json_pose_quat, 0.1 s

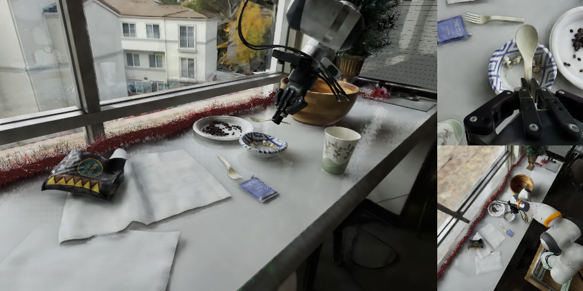R 584 -236 107, 20 43 -88, 92 -39 2, 10. Camera 166 404 384, 65 -62 -45, -68 -73 3
{"arm": {"position": [0.584, -0.236, 0.107], "rotation": [0.128, -0.805, -0.539, -0.212], "gripper": 0.010}}

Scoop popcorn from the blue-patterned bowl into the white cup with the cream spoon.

{"arm": {"position": [0.584, -0.235, 0.102], "rotation": [0.137, -0.808, -0.532, -0.212], "gripper": 0.000}}
